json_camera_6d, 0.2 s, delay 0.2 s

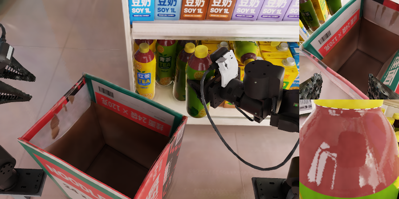R 132 -65 703, -63 -42 65, 74 -58 35, 69. L -253 -26 549, 79 28 54, 10 81 -58, 51. Camera 925, 0 -60 -80
{"right": {"position": [0.132, -0.065, 0.703], "rotation": [-0.230, -0.701, -0.675, 0.740, -0.576, 0.346], "gripper": 0.069}, "left": {"position": [-0.253, -0.026, 0.549], "rotation": [0.600, -0.514, -0.613, 0.104, 0.810, -0.577], "gripper": 0.051}}

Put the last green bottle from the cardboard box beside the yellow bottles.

{"right": {"position": [0.107, -0.044, 0.751], "rotation": [-0.138, -0.706, -0.694, 0.819, -0.476, 0.321], "gripper": 0.027}, "left": {"position": [-0.253, -0.026, 0.549], "rotation": [0.600, -0.514, -0.613, 0.104, 0.810, -0.577], "gripper": 0.051}}
